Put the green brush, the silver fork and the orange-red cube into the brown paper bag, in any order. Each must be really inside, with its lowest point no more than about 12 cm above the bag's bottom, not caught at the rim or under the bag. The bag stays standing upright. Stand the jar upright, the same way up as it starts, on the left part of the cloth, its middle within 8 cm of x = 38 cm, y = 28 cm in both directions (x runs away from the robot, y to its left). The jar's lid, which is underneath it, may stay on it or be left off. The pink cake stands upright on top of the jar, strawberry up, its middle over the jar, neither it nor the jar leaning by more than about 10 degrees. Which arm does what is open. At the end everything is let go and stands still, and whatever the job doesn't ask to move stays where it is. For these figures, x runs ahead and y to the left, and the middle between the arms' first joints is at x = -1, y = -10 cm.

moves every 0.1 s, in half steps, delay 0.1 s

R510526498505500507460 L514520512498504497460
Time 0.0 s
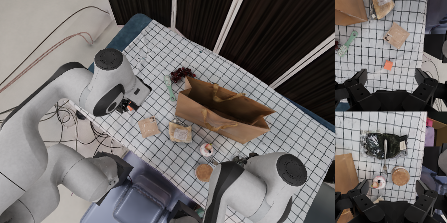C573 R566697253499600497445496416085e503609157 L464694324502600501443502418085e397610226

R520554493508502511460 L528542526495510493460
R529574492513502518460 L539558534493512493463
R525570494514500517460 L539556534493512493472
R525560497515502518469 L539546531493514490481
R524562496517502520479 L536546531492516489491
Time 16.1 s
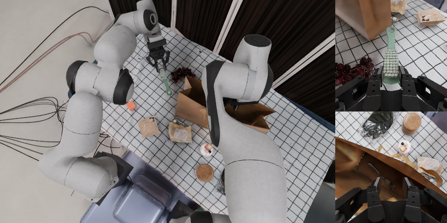C573 R562693316503596473400501491040e532610218 L492744386524570433406499466026e444651325

R537458428505494504500 L533418533511478505490
R531476437505494504500 L528432522510482503490
R526492447506492501500 L526446513508482504490
R530494442507492500500 L522442511508480504490
R533494435508492501500 L522432507509480506490
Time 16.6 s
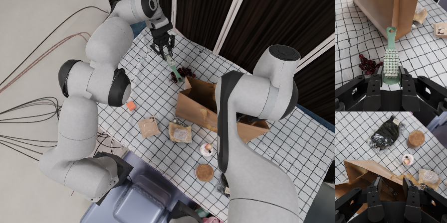C573 R570683300503597477401500485040e528604204 L500724394532577445414499448026e443642321

R531498437507492503500 L522434504509480506490
R530508442507492503500 L522438499509480506490
R530510442507490503500 L522438497509478506490
R532514441508490501500 L521436492507478507490
R531516439508492501500 L522438487507478507490
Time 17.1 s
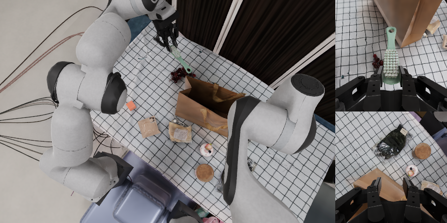C573 R579683283504598482403499477040e522602190 L506707395537583458426499433026e443630311

R532520441508492501500 L522442482507478507490
R532522441507490503500 L518442477509478509490
R533522443508490501500 L517440471507478510490
R530524442508490501500 L517442471507478510490
R530526442508490501500 L516448467507476510490
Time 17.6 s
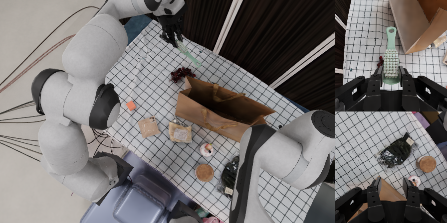C573 R587687268503599489405499470040e517602179 L511690390537588470441498419026e441619299

R530526442507492503500 L515450462508476511490
R533526443506492501500 L515452455508478511490
R533524443506490501500 L515452452505476511490
R531524444506492501500 L513458452505476511490
R531524444507492503500 L513460449505476511490
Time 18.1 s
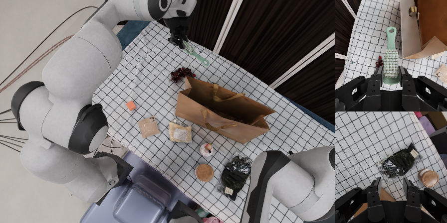C573 R596693252502600494407499463040e514603171 L516677379533593483460497408026e437610285

R531522444506492501500 L515464445504476512490
R532520441506492501500 L516466442504476512490
R528514446506494501500 L514470444504476512490
R527512452506496501500 L515472441504476512490
R523510459 L514476439501476512490
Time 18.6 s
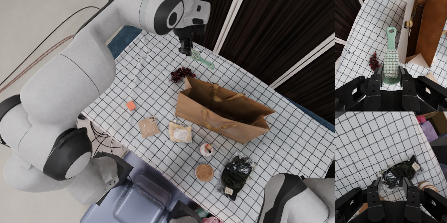C573 R603698238500600498410499457040e512604166 L520667365525597492481497402026e432605274

R519508465503496500500 L515480438501478512490
R514504475 L514484436501478512490
R513502481 L516484435501476512490
R506502491 L518488436499476513490
L518492436499478513490
